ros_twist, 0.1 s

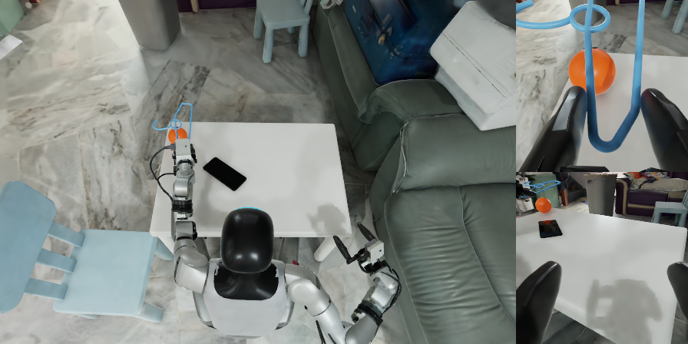R 166 -303 573, 85 53 -3, 53 -85 -1, 78. L 461 259 550, 90 26 -34, 23 -97 -11, 41. Camera -141 -17 1464, 49 0 -87, 5 -100 2

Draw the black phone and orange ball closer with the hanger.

right_twist: {linear: {x: 0.000, y: 0.000, z: 0.000}, angular: {x: 0.00, y: 0.00, z: 0.00}}
right_gripper: {position: 0.078}
left_twist: {linear: {x: 0.031, y: 0.048, z: -0.042}, angular: {x: -0.17, y: 0.11, z: 0.22}}
left_gripper: {position: 0.000}
